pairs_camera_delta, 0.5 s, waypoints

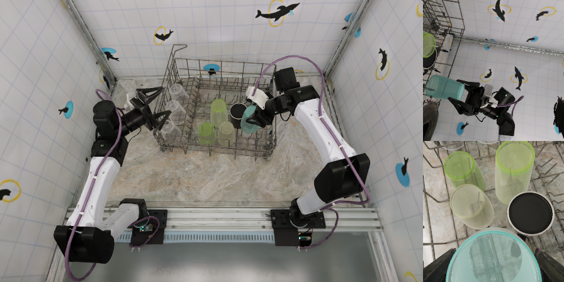R 149 -101 869, -55 12 83, 39 -84 38, 63. L -154 -128 759, 76 -55 35, -9 -61 -78, 95. Camera 954, -4 -49 -87

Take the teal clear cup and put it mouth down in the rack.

R: position x=-6 y=+5 z=+3 rotation rx=-2.7 ry=-1.8 rz=+0.3 grip=-41 | L: position x=+0 y=+0 z=+1 rotation rx=-0.1 ry=+0.0 rz=+0.0 grip=+1
